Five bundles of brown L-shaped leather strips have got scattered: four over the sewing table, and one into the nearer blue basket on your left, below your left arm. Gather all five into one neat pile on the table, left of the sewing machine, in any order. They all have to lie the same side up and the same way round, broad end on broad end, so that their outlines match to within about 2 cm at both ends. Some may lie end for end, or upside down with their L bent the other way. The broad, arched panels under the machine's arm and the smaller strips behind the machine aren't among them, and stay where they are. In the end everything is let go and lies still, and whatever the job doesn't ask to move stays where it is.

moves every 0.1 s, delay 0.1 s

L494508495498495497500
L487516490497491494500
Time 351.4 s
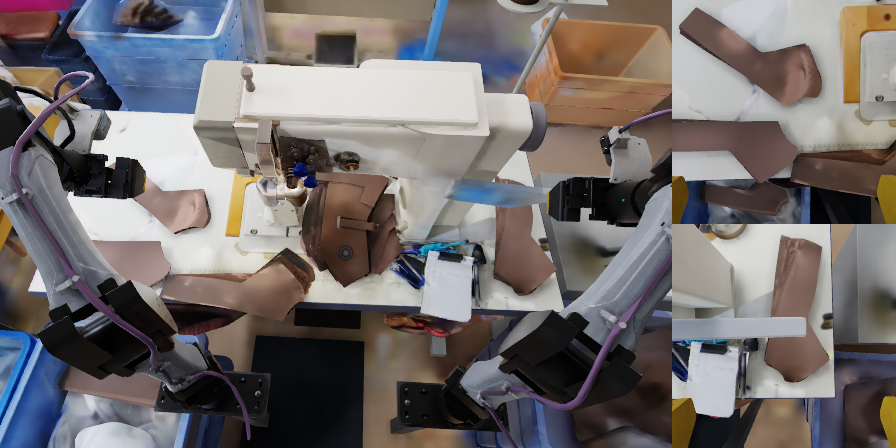C561 R601637340498588547600503497093 L404640351503588547600500494093

L478533478493482488500
L471545469492474482500
L469555462491468479500
L471559462493466477500
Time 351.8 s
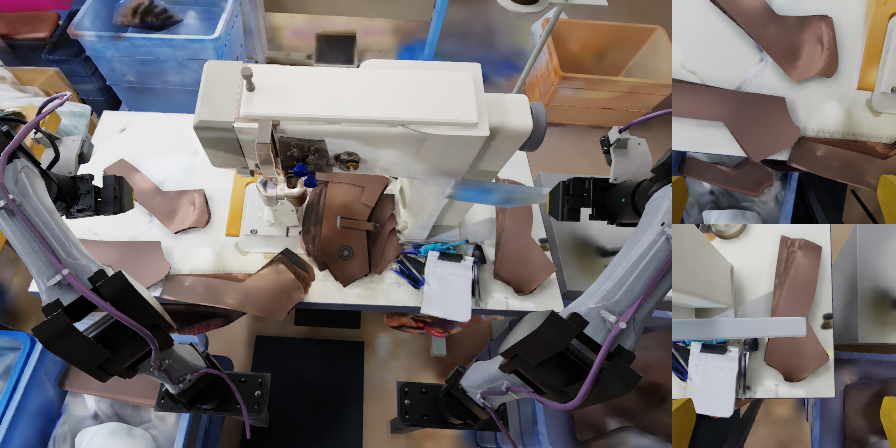C561 R601637340498588547600503497093 L395652343505592538598489514093

L472561464494466479500
L471563466495466481500
L471565467495467484500
L471566468496468487500
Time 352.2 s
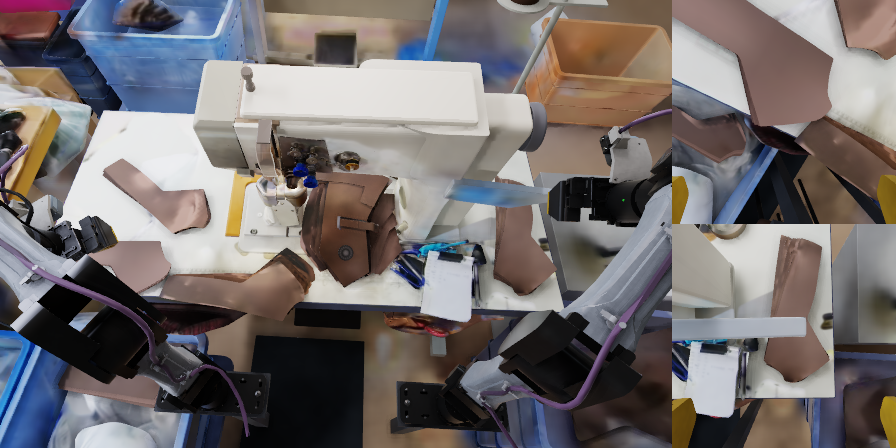C561 R601637340498588547600503497093 L385674328511595530583474550093

L472568468495470491500
L472569468494472494500
L471571467493474498500
L470573465491475500500
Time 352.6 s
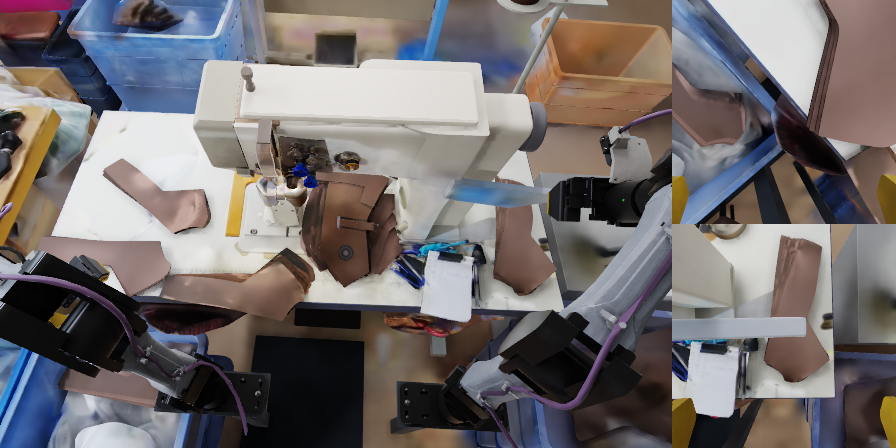C561 R601637340498588547600503497093 L377697316513595528560470575093

L470574464490477504500
L470575463489478507500
L470574462487480510500
L469574461486481513500
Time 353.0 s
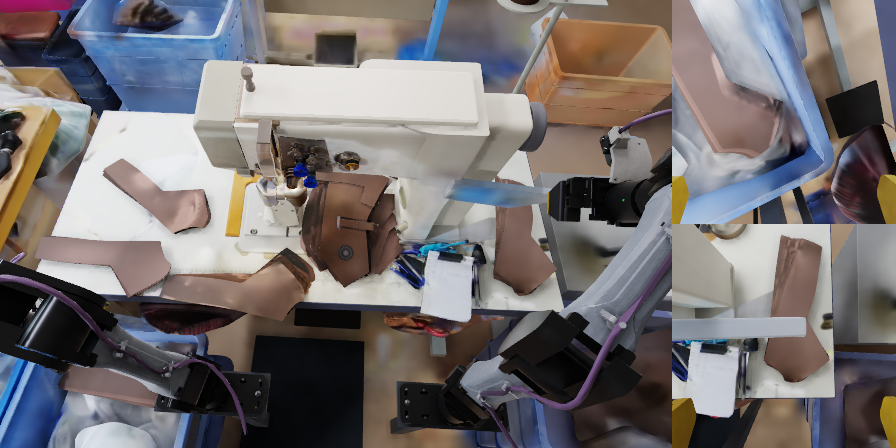C561 R601637340498588547600503497093 L370721304507598520541479589093

L470567463486483515500
L473561465486484516500
L476544472488487514500
L480532478490489513500
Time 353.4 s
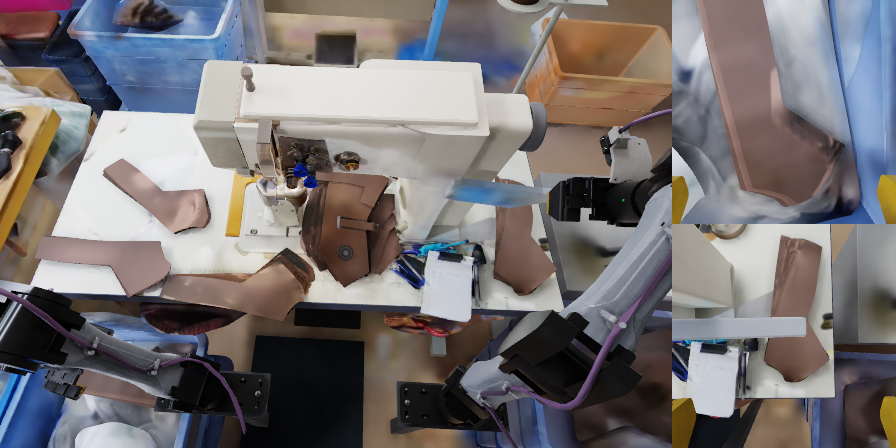C561 R601637340498588547600503497093 L365743294495600508528494596093

L485516485493492509500
L491508489496495506500
L497504492497496502500
L502504493498497500500
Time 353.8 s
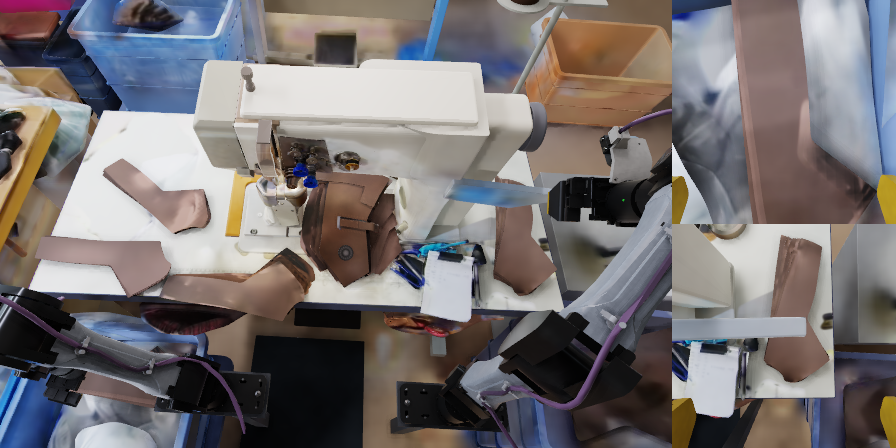C561 R601637340498588547600503497093 L360748291484599503523501597093

L506505493498497498500
L507505493498498497500
L507505494498498497500
L506503496498499498500
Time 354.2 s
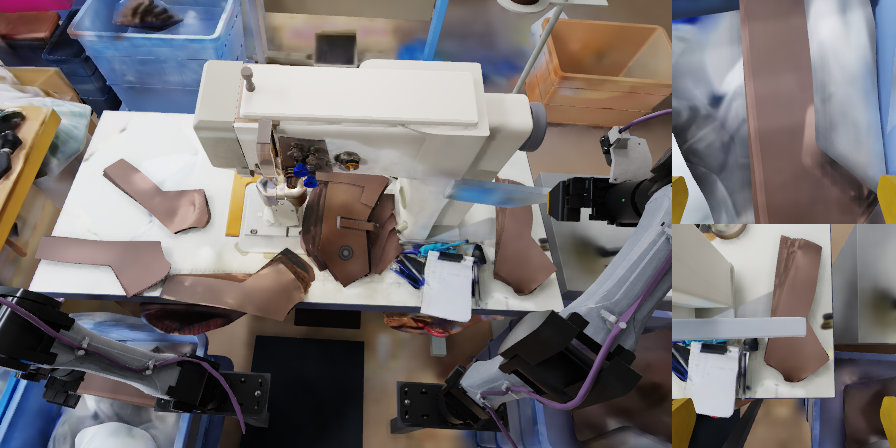C561 R601637340498588547600503497093 L360749290484599502521502598093

L505502498
L503501500
hold
hold
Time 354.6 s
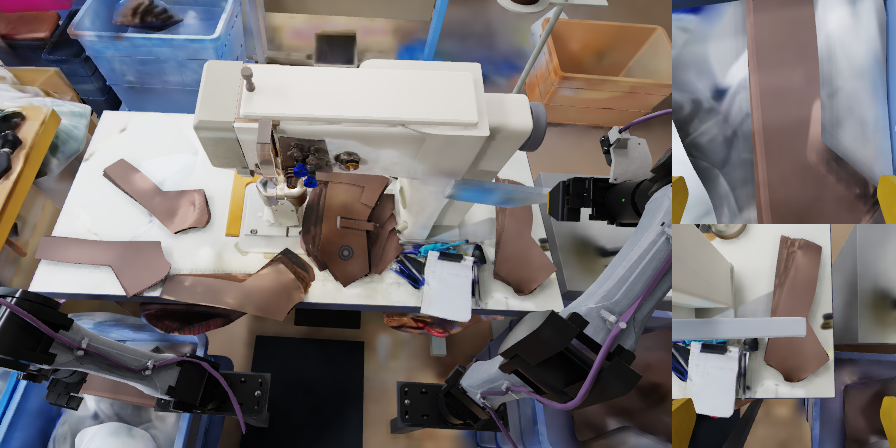C561 R601637340498588547600503497093 L361749289485599500520503598093

hold
L497507500500499498500
L494515499500498497500
L490532499500497496500
L485543500500497497500
L486546500
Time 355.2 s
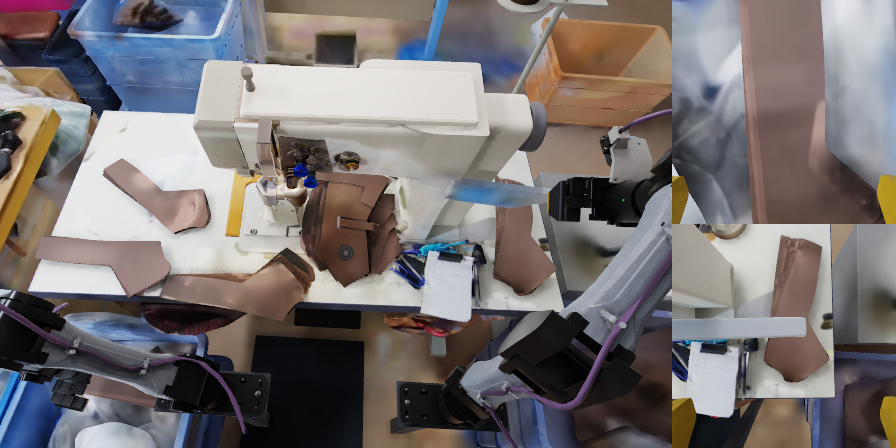C561 R601637340498588547600503497093 L361757289490600499519503598093

L486543499501498502500
L485530500501499505500
L483522500501499506500
L483516501501499506500
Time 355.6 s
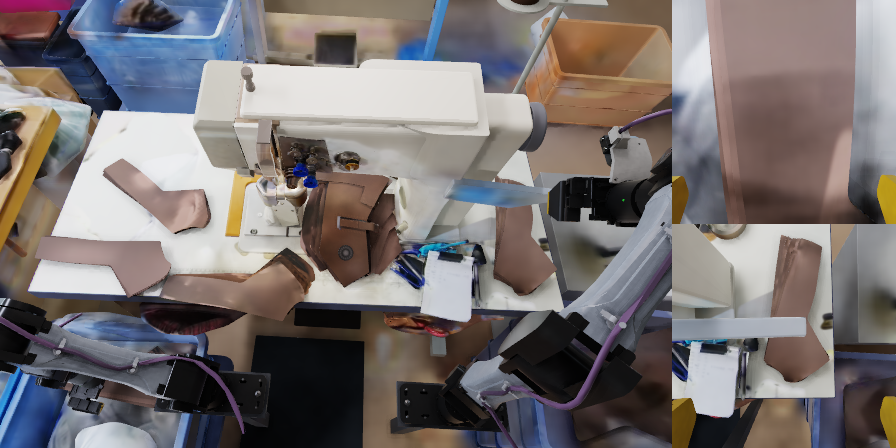C561 R601637340498588547600503497093 L362772289495600498518503598093

L483514502501500506500
L486509502501500505500
L487503501501500504500
L488499501501500504500
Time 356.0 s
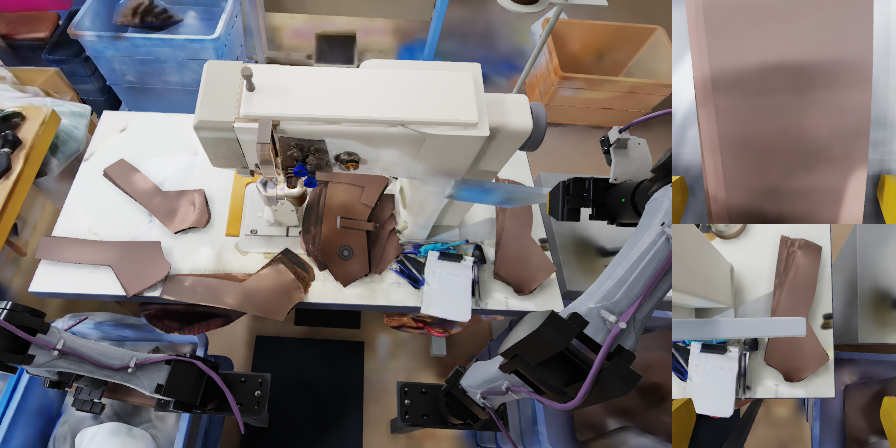C561 R601637340498588547600503497093 L361776289493600499518503598093

L488499501501500503500
L489499501501500503500
L490499501
L493499501
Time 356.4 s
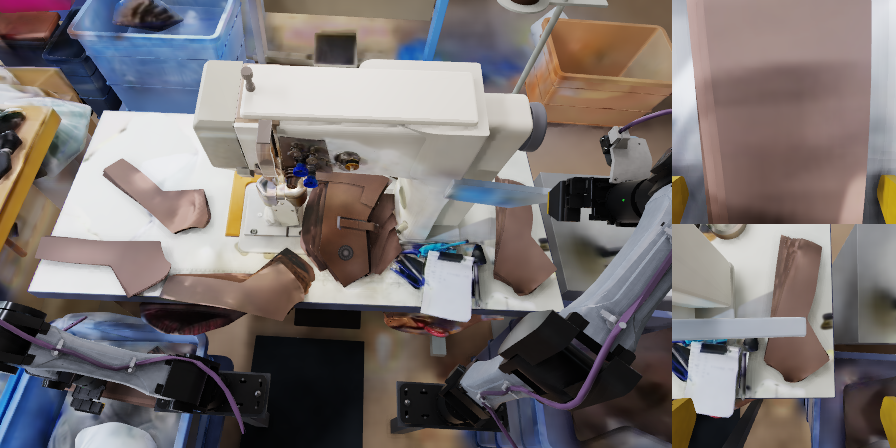C561 R601637340498588547600503497093 L360776289491600499518503598093

L496500500
L498500501
hold
hold
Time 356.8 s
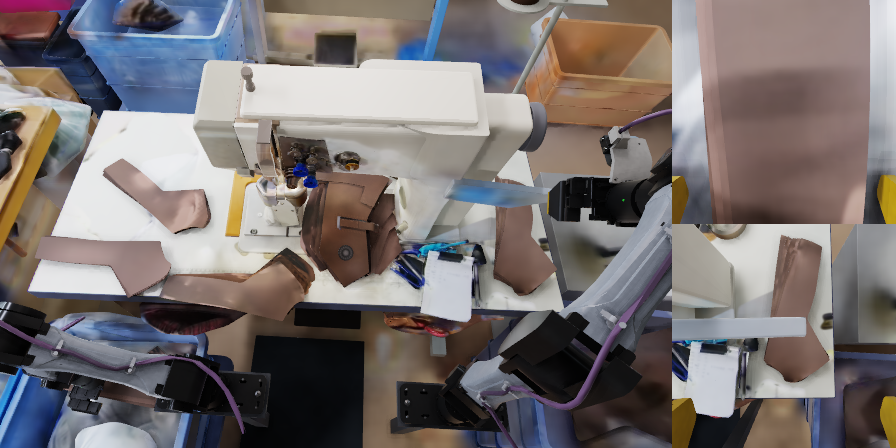C561 R601637340498588547600503497093 L358776289490599499517503598093

hold
hold
L500500501500500500460
L500500500500500500460
L500500500500500500475
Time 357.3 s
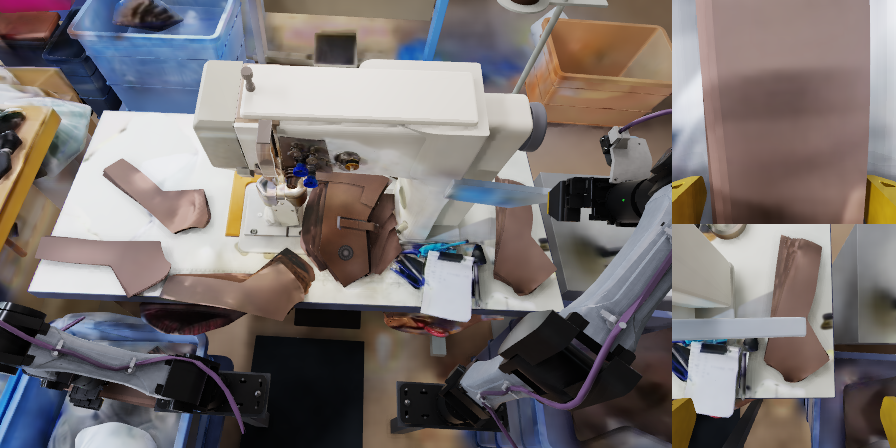C561 R601637340498588547600503497093 L358776289490599499517503598072

L500500500500500500481
L500500500500500500481
L500500500500500500481
L500489500
L499478500
L502461499501499498490
L503444498503499497490
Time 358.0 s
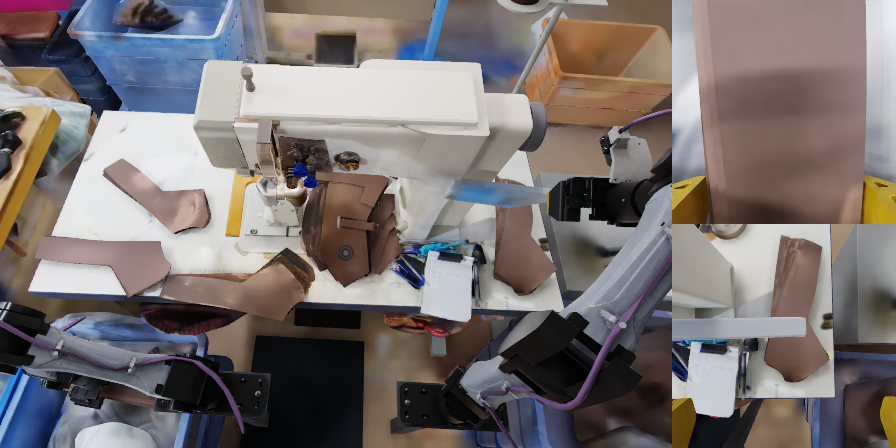C561 R601637340498588547600503497093 L359775289490600499517503598069

L517450498517496486490
L533466500532493474490
L528456506526501477490
L517434517516510485490
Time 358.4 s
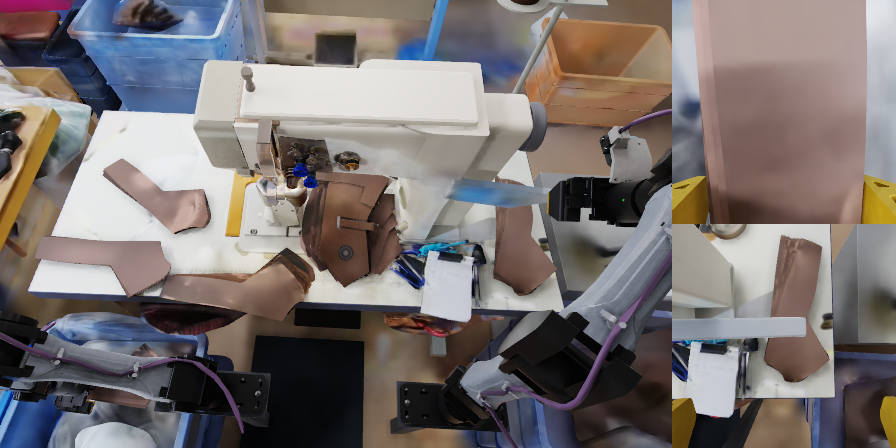C561 R601637340498588547600503497093 L359764285499599512510488599069

L507411528506518495490
L492393530501521503490
L492389524497519508490
L502394518494518507490
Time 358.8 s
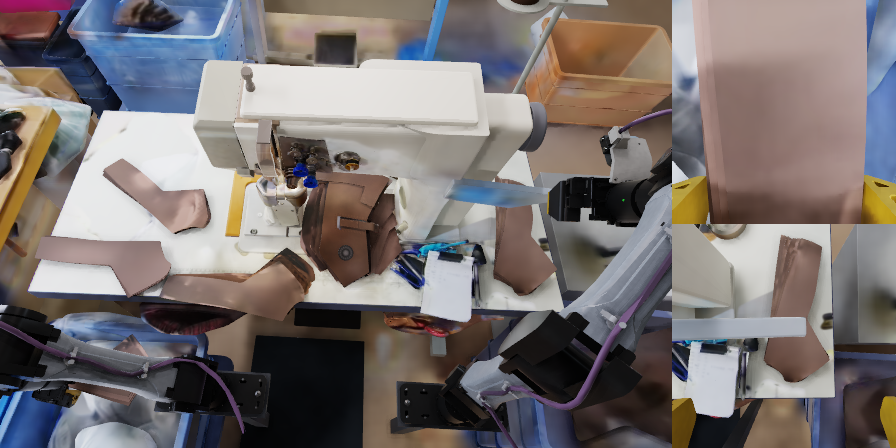C561 R601637340498588547600503497093 L357742291503598518522482596069

L515404523491517505490
L519409529489517504490
L516419545490517505490
L513426556492515507490
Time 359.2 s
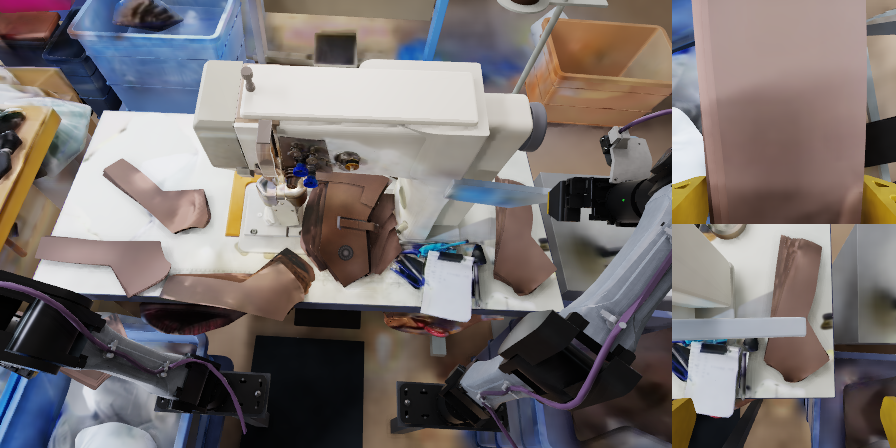C561 R601637340498588547600503497093 L356713301494599512541492591069

L512442566494511507490
L512453571496507506490
L513466574498504505490
L513478576499502504490
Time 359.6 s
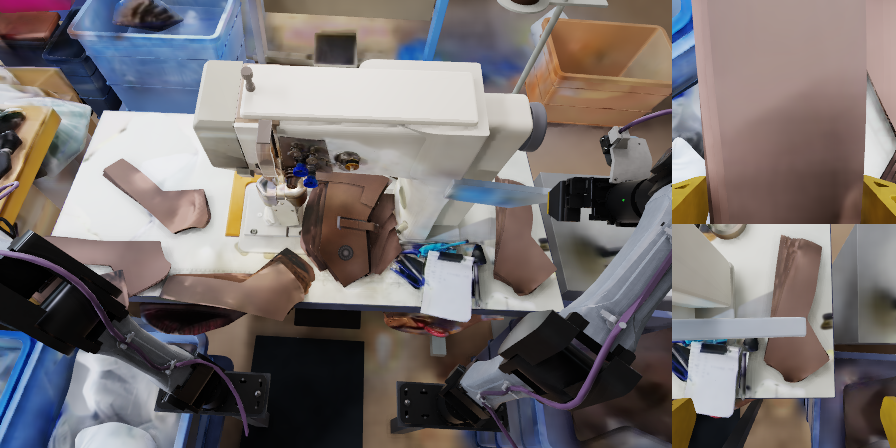C561 R601637340498588547600503497093 L357696327486598511557499582069

L518495576499500502490
L522504575499499501490
L527505575501499501490
L529504575502499502490
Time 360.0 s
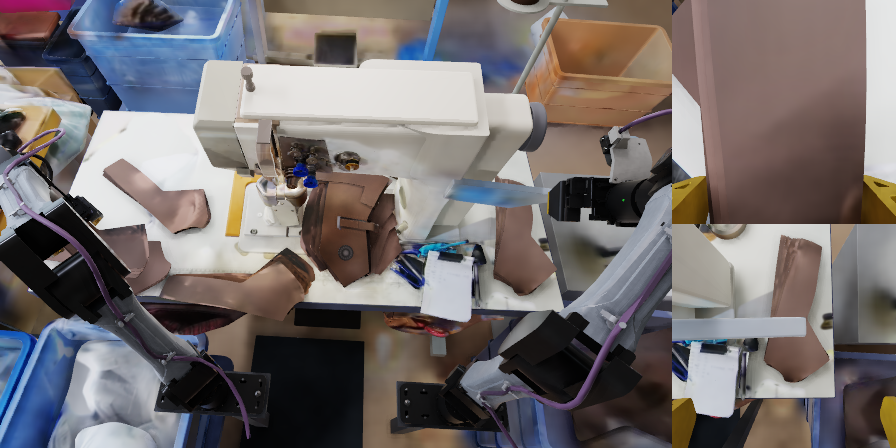C561 R601637340498588547600503497093 L363695355484598514563499578069

L531502567503498502490
L531503559503498502490
L524501541502497502490
L516499528502496502490
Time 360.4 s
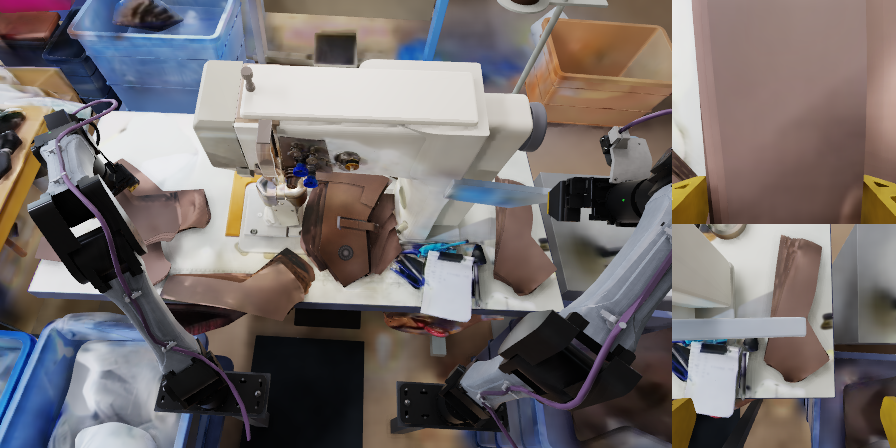C561 R601637340498588547600503497093 L374699376484597517566497575069

L506496513501496502490
L500493505500496502490
L497492501500497502490
L498493500500498502490
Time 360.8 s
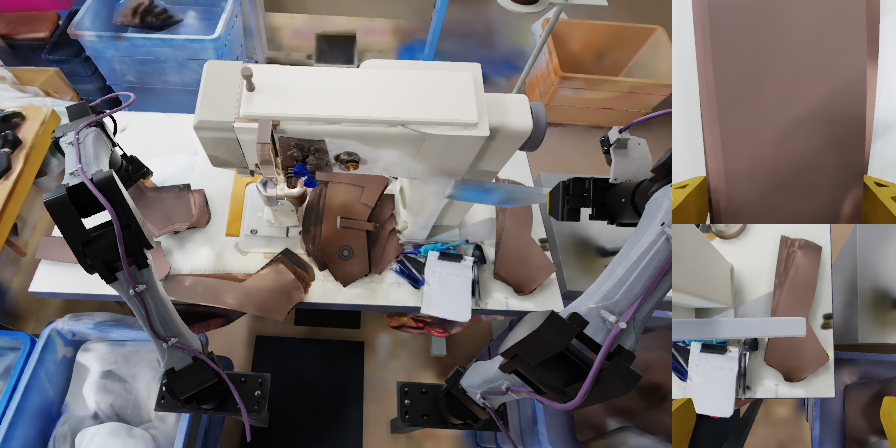C561 R601637340498588547600503497093 L379700384484597518565496576069

L499494499
L499494499
L499494499
L499495499
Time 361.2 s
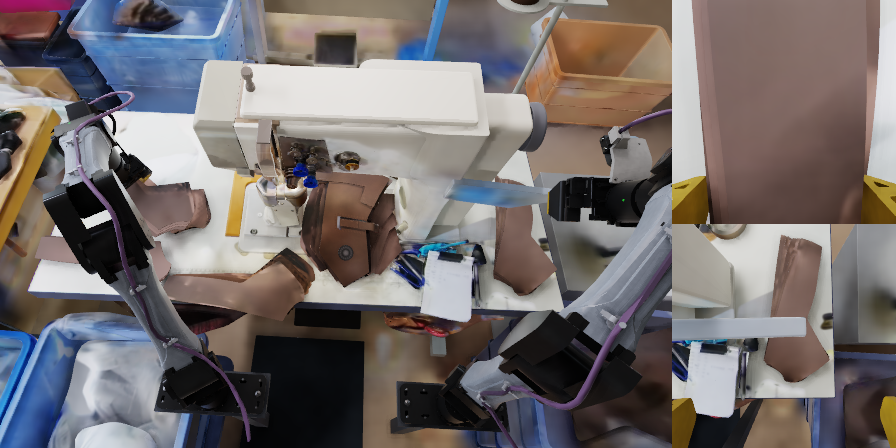C561 R601637340498588547600503497093 L378700384483597518564497577069

L499496499
L500497500
L500497500
L500497501
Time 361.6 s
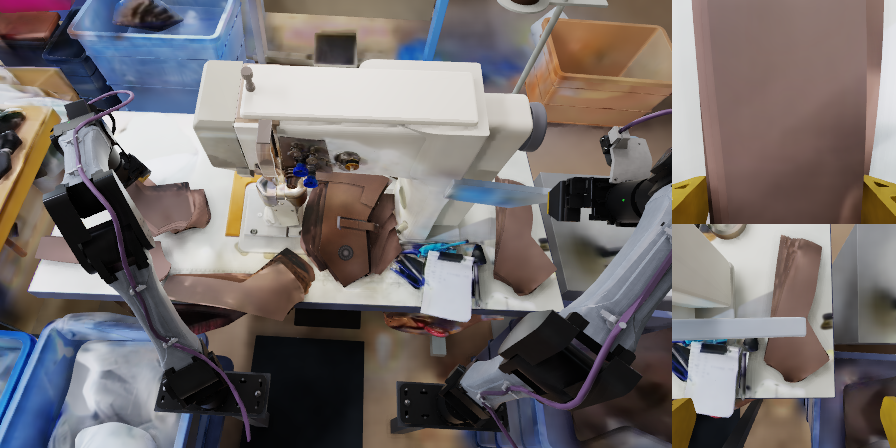C561 R601637340498588547600503497093 L378699383482597518564498577069

L500497501
L500497501
L500497501
L500497500
L500498500
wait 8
L507501508
L512504516
L516511522500499500490
L518520526500499500490
L513531518
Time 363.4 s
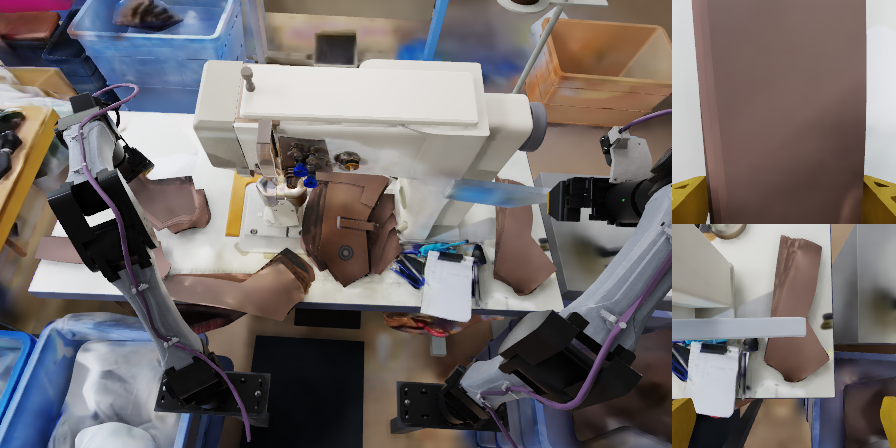C561 R601637340498588547600503497093 L381696387481596520564496577069

L505539510497498499490
L497537505498497500490
L495536504
L495533502
